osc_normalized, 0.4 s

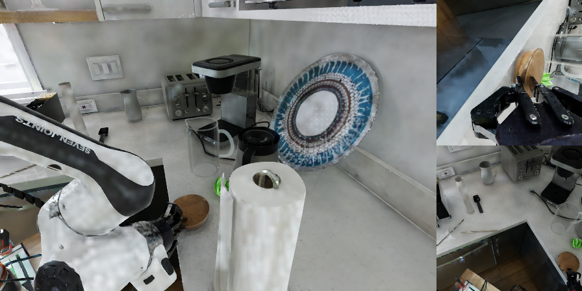R 385 -223 34, 75 30 -59, 54 22 81, 20. Camera 145 -569 514, 65 56 -51, 64 -76 -2

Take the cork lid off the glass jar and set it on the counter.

[0.000, 0.005, 0.000, 0.000, -0.005, 0.001, 0.93]
